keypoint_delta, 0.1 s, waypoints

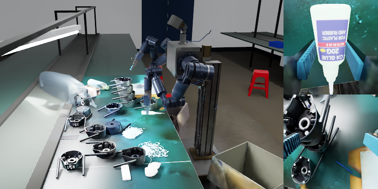R -89 591 2292, -50 81 -30, -15 26 95, 92. L 44 795 1800, 0 100 0, 11 0 99, 36. Camera 884, 0 34 94, 100 0 0

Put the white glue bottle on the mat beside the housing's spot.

R499502499503504501504503502 L500506500496500464504500536
